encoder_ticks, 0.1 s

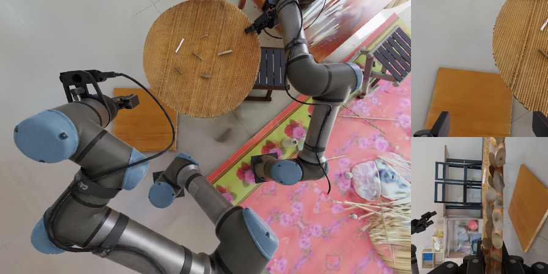R joints -93 -149 -35 -158 157 -77, 692 -215 364, -30 94 -13, 9 -11 -99, 16. L joints -47 -53 -111 -85 71 40, 375 337 553, 50 -1 -87, -2 -100 0, 88. Camera 177 122 1081, 6 -8 -99, -15 -99 7
992,351,1650,245,3830,1174,16,1516,1448,784,1086,2856,2507,88

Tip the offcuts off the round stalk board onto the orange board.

995,363,1634,273,3832,1191,0,1516,1448,784,1086,2856,2507,88
